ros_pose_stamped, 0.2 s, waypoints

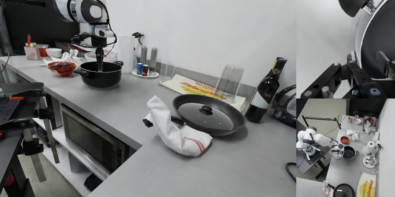R 450 288 128, 3 4 -100, 21 98 5, 39. Camera 332 -534 360, 42 80 -43, 90 -41 12
pose: {position: {x: 0.4502, y: 0.2884, z: 0.1283}, orientation: {x: 0.108, y: 0.994, z: 0.022, w: 0.011}}
gripper: {position: 0.0393}

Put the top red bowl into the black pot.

pose: {position: {x: 0.4189, y: 0.3115, z: 0.1724}, orientation: {x: 0.078, y: 0.994, z: 0.074, w: 0.015}}
gripper: {position: 0.0399}
